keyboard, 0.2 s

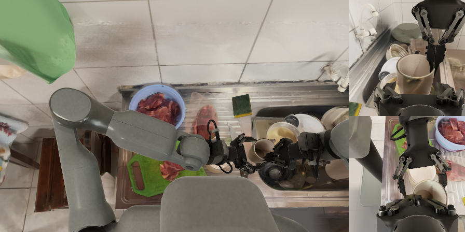R 292 877 176, -40 92 1, 0 -1 100, 4. L 292 915 205, 86 50 13, 15 -1 -99, 89. Camera 1166, 0 94 35, 100 0 0

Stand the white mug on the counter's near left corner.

R> d1 s1 x4 L> d4 f1 x4
